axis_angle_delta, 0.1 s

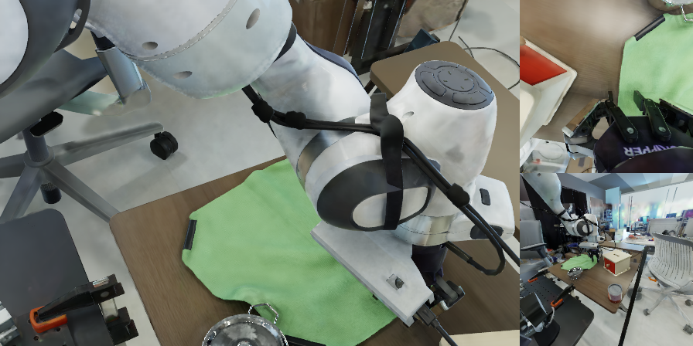R 656 3 25, 0 0 -100, -28 96 0, 46. Camera 315 -359 762, 28 62 -73, 91 -41 0

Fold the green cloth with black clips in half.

position: 0.3 -0.1 -0.8; rotation: 0.20 -0.97 -0.15 0.1; gripper: 4.5
